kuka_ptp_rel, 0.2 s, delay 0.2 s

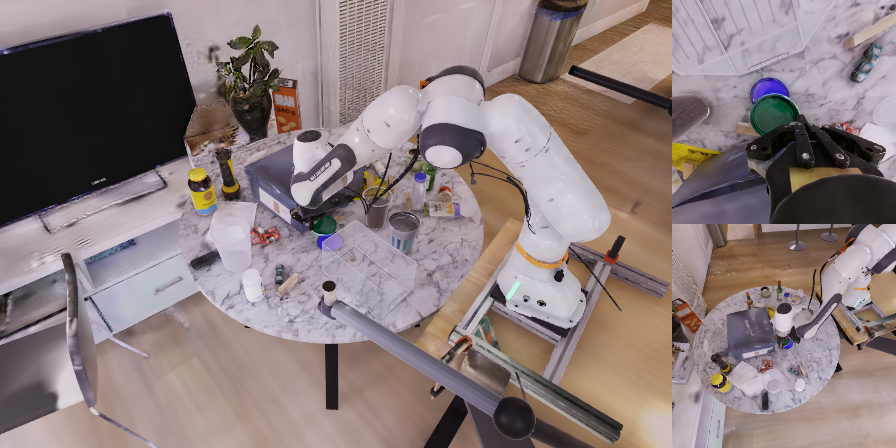R joints 42 43 -27 -107 31 146 25, 614 171 75, 4 0 -100, 49 87 1, 3. Camera -80 898 1074, 45 -55 -70, -78 -63 0

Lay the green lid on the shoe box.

PTP_REL {A1 -1.84, A2 -1.67, A3 -1.71, A4 2.17, A5 -2.07, A6 -3.95, A7 -1.33}
GRIP(0.0)
